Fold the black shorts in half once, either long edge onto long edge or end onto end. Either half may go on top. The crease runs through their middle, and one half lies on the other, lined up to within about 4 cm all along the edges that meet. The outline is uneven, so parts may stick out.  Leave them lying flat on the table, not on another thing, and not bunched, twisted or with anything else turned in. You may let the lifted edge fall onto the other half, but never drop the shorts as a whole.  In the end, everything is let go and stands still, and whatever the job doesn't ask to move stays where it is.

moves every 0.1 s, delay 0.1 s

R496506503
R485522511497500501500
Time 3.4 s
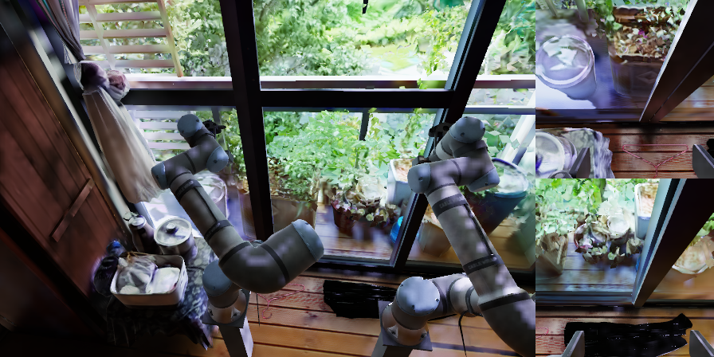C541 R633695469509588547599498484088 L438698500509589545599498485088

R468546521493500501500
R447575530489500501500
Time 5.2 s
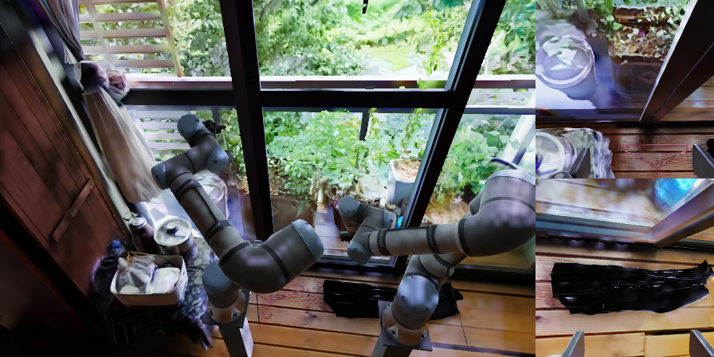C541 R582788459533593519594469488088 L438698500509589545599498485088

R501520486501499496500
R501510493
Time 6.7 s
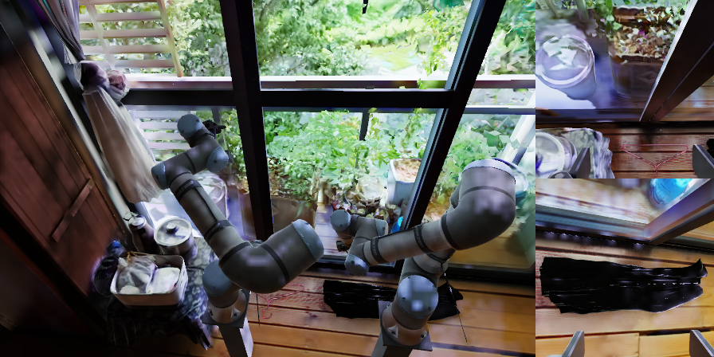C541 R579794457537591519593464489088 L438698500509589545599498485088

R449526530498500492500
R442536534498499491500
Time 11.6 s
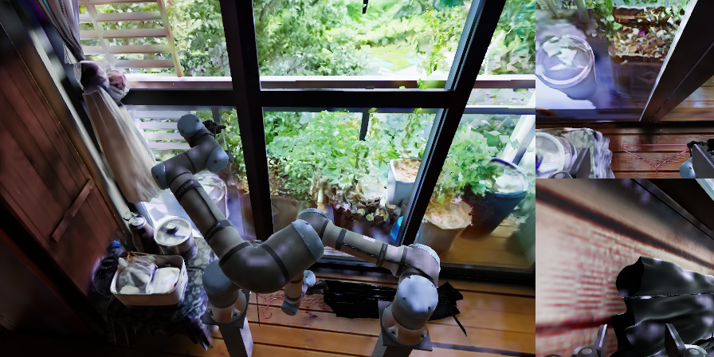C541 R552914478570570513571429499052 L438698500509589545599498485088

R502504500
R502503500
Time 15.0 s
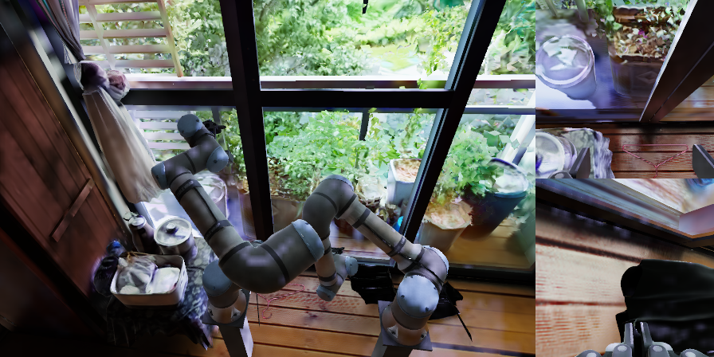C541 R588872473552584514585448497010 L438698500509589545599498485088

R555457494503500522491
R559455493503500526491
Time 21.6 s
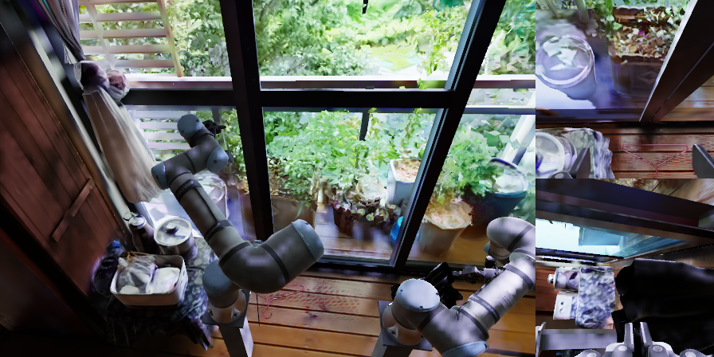C541 R699855459409525532528596504009 L438698500509589545599498485088

R514513498
R515514498
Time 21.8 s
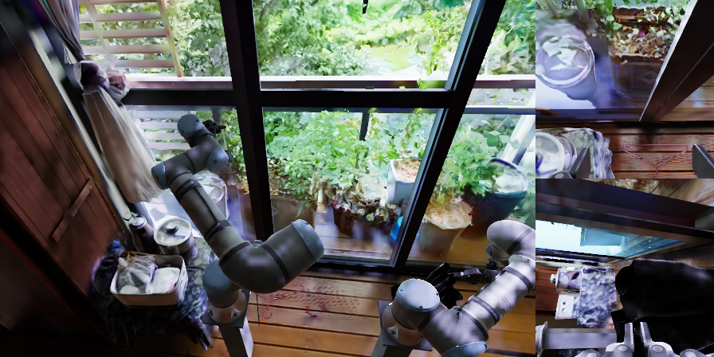C541 R701857459408524532527596504009 L438698500509589545599498485088

R516515498
R517516498
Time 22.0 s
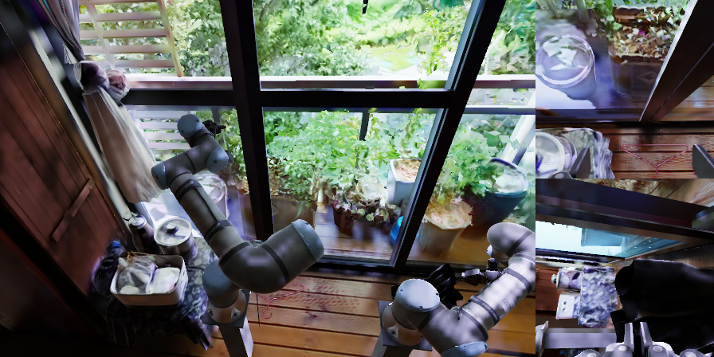C541 R703859459408523532526596504009 L438698500509589545599498485088

R517517498
R517517498
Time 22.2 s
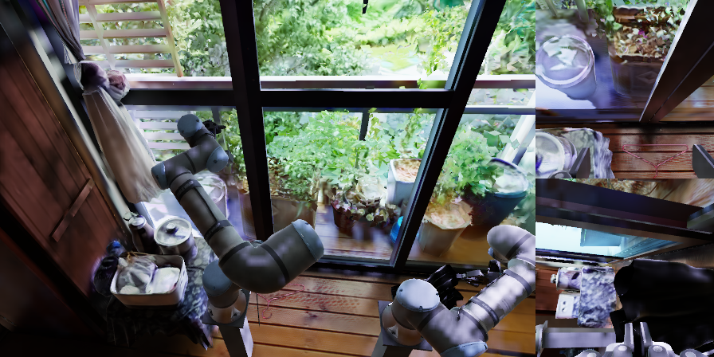C541 R705860459408523532526596504009 L438698500509589545599498485088

R517518498
R518518498500500501492
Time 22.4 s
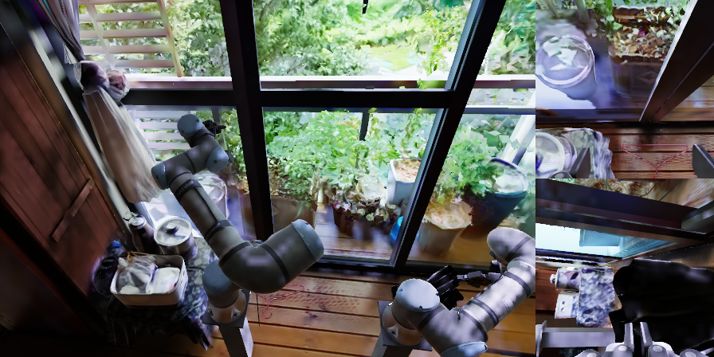C541 R707863458408523532526596504009 L438698500509589545599498485088

R514514498
R514514498
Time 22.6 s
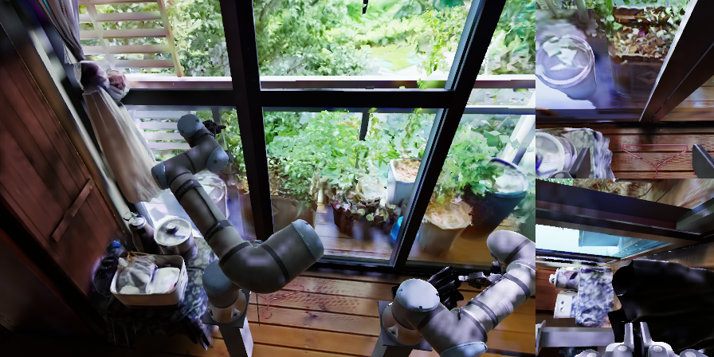C541 R709864458408523532526597504009 L438698500509589545599498485088

R514514498
R515515498
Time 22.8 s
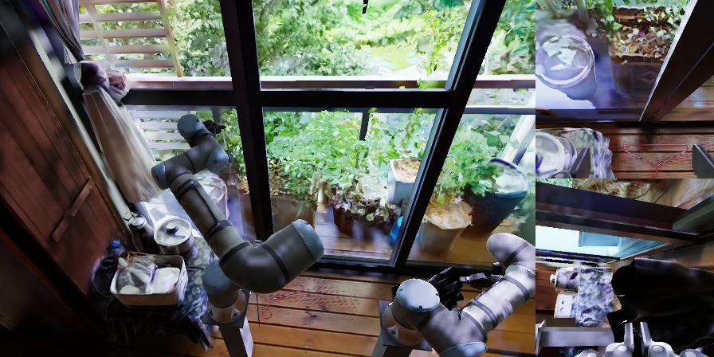C541 R711866458408523532525597504009 L438698500509589545599498485088

R516517498
R517518498
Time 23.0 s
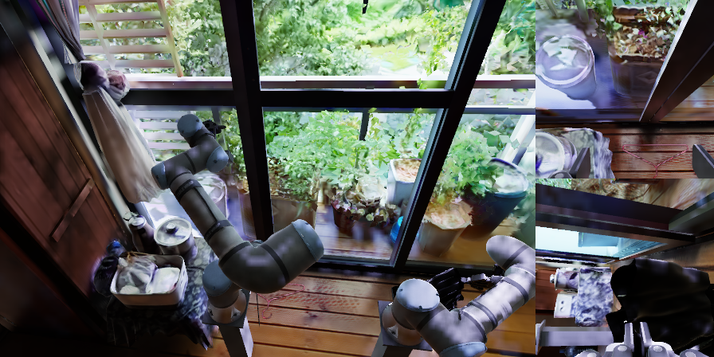C541 R713868458408522532525597504009 L438698500509589545599498485088

R517518498
R517518498
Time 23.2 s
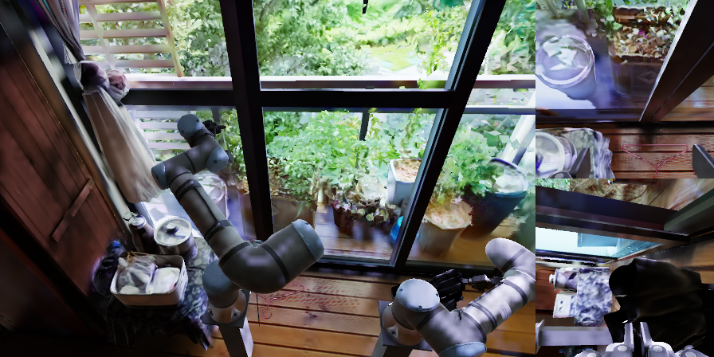C541 R715870458408522532525597504009 L438698500509589545599498485088

R517518498
R513514498
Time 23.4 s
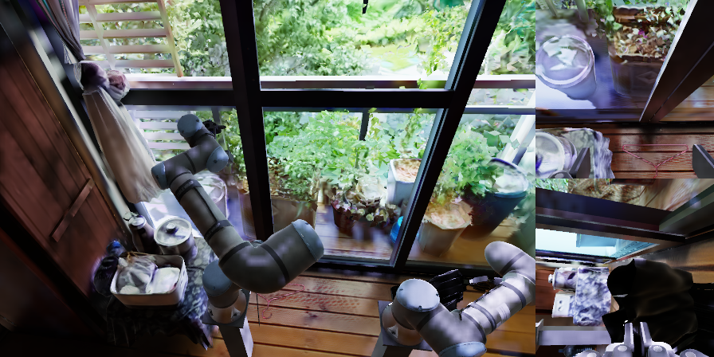C541 R717873457408522532525597504009 L438698500509589545599498485088

R509510498500500500527
R505506499500500500527
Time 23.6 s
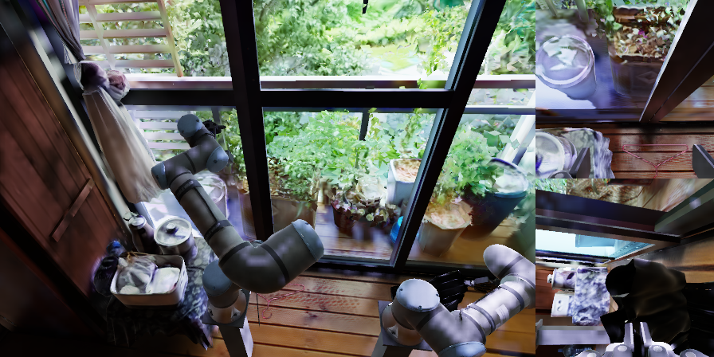C541 R718874457408522532525597504009 L438698500509589545599498485088

R503503499500500500527
R501502499500500500527
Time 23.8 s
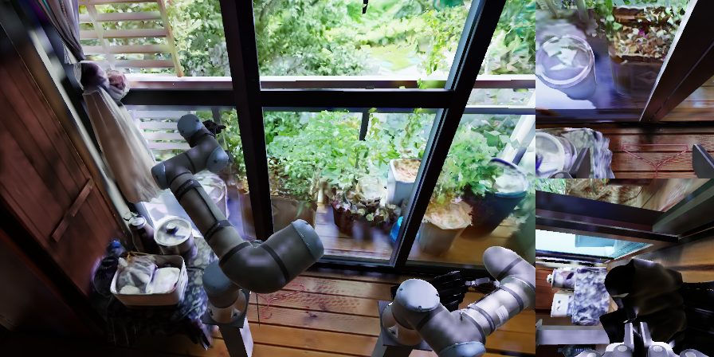C541 R719875457408522532525597504011 L438698500509589545599498485088

R501501500500500500522
R500501500500500500508
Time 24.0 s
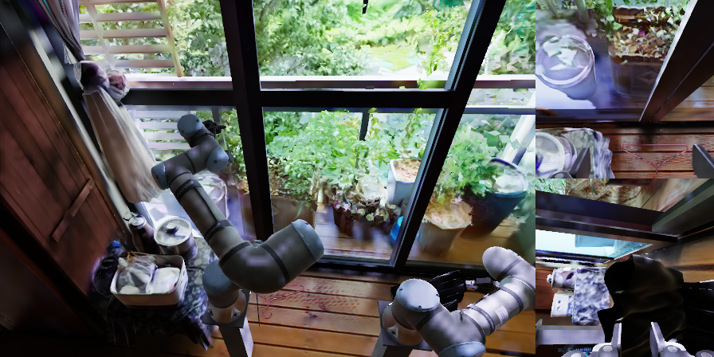C541 R719875457408522532525597504032 L438698500509589545599498485088

hold
hold
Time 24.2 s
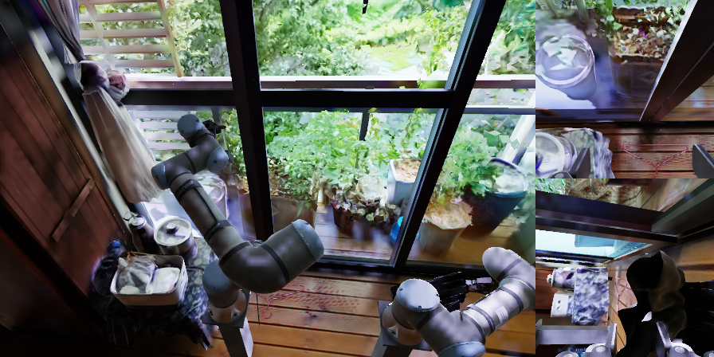C541 R719875457408522532525597504036 L438698500509589545599498485088

hold
hold
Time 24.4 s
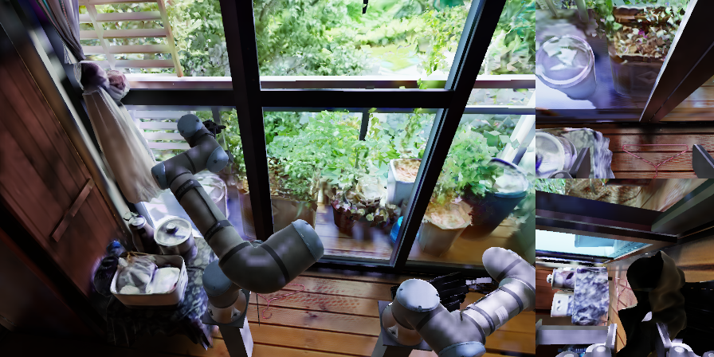C541 R719875457408522532525597504036 L438698500509589545599498485088

hold
hold
hold
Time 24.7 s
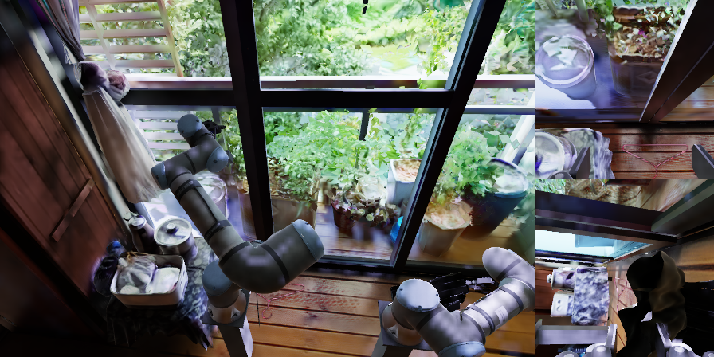C541 R719875457408522532525597504036 L438698500509589545599498485088

R506494498500500496540
R512488496500500492540
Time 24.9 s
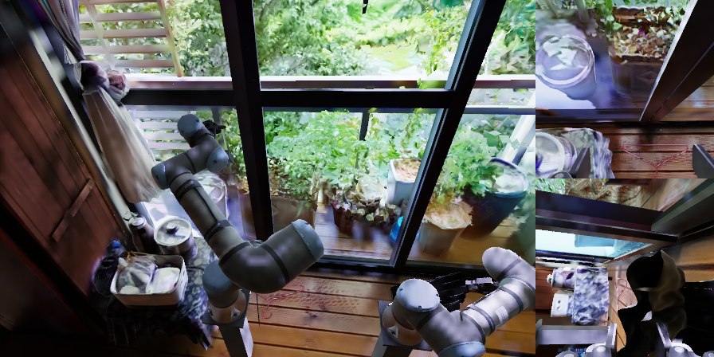C541 R719875457408522532525597504036 L438698500509589545599498485088

R521476493499500484540
R528465491498500477540
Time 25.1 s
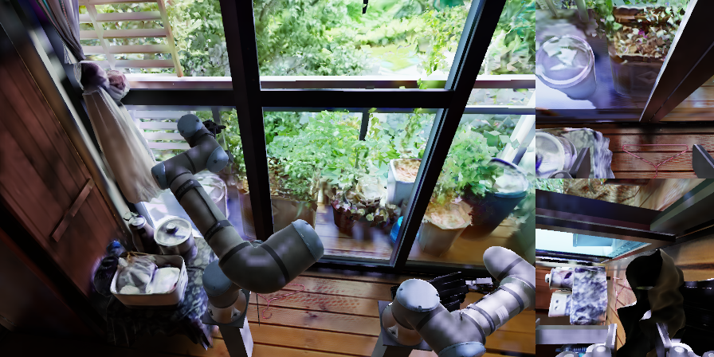C541 R720875456409525532527596504039 L438698500509589545599498485088

R529454488497500472540
R529446486496500469531
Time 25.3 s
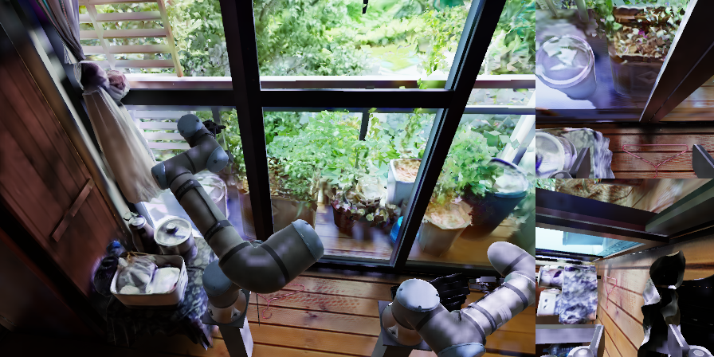C541 R724870455412535532538592503071 L438698500509589545599498485088

R524439485496500468517
R519434485496500467512
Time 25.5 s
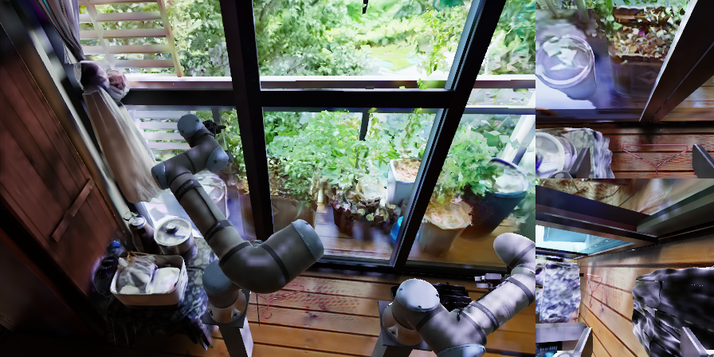C541 R726865454416544531547588502077 L438698500509589545599498485088

R513437486496500468509
R508441487497501469500
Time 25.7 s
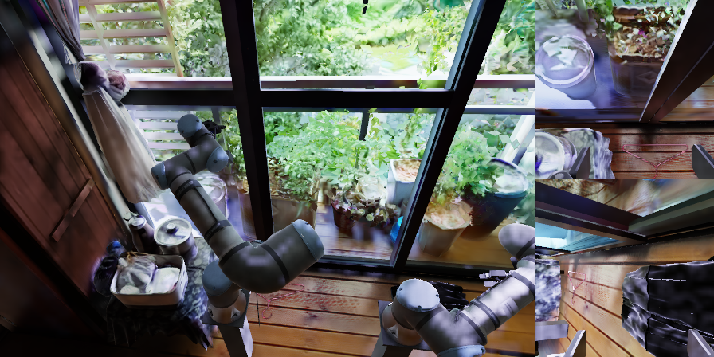C541 R729858452422555530558581501087 L438698500509589545599498485088

R505456491498501477500
R503470495499501484500
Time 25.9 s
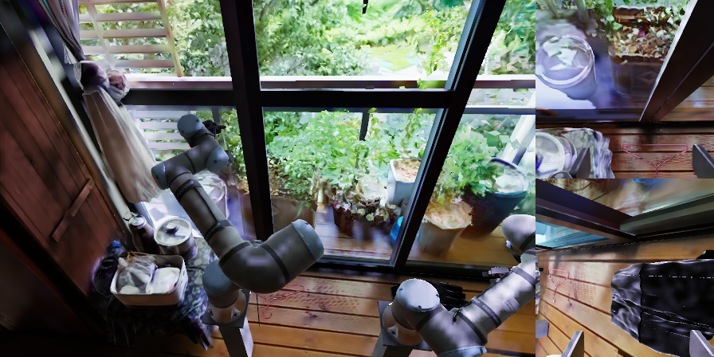C541 R730849450432567529570571499088 L438698500509589545599498485088

R502482497499500491500
R501490499499500495500
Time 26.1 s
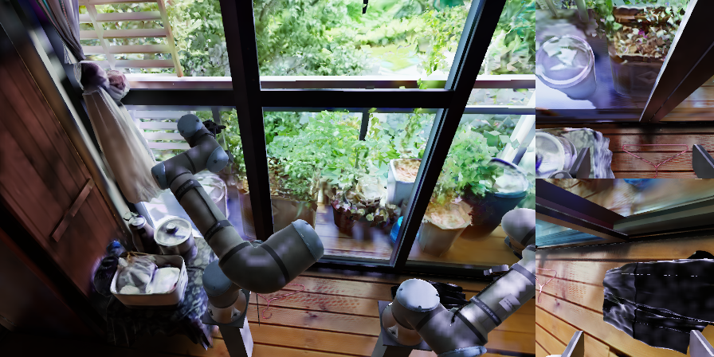C541 R730847449436571529574568498088 L438698500509589545599498485088

R501494500
R501496501
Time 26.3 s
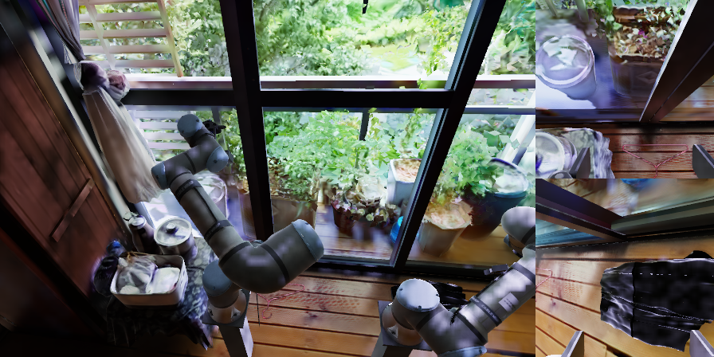C541 R730846449437572529575566498088 L438698500509589545599498485088

R501498501
hold
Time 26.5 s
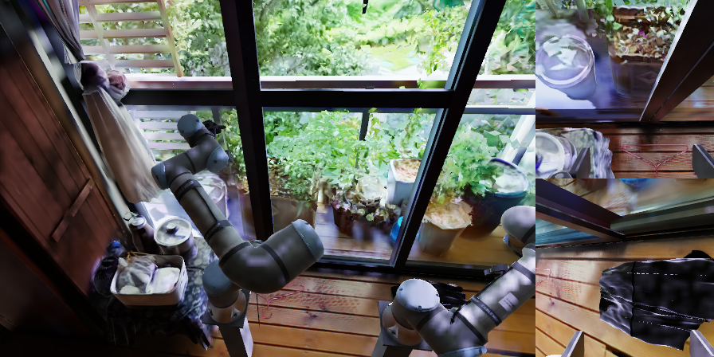C541 R730845449438573528576565498088 L438698500509589545599498485088

hold
hold
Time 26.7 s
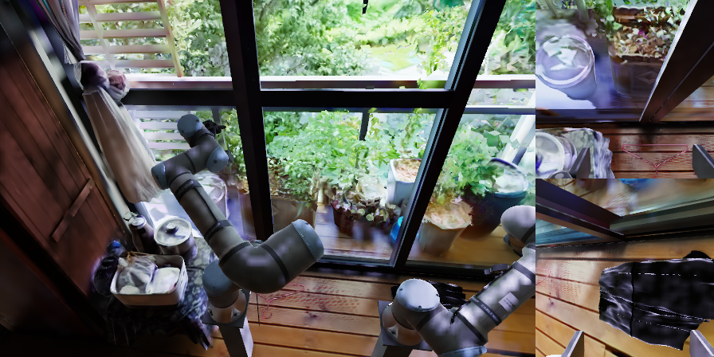C541 R730845449438573528576565498088 L438698500509589545599498485088

hold
hold
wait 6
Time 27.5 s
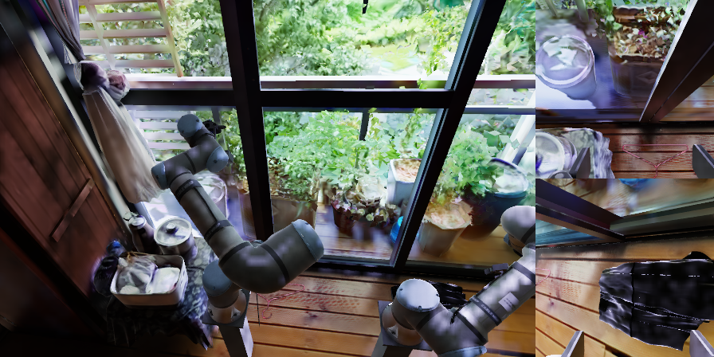C541 R730845449438573528576565498088 L438698500509589545599498485088

hold
hold
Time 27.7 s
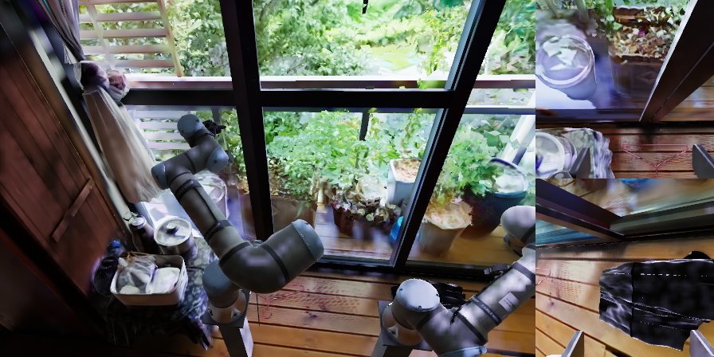C541 R730845449438573528576565498088 L438698500509589545599498485088

hold
hold
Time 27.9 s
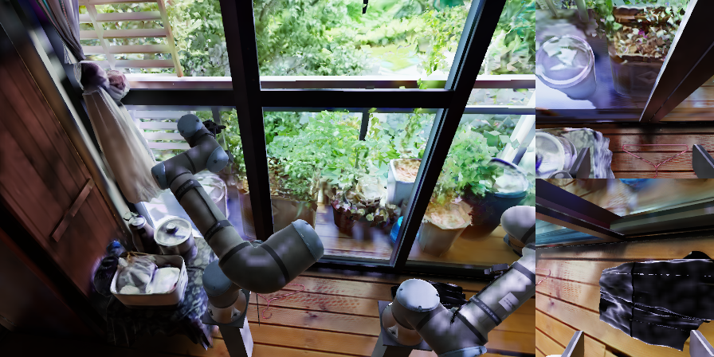C541 R730845449438573528576565498088 L438698500509589545599498485088

done
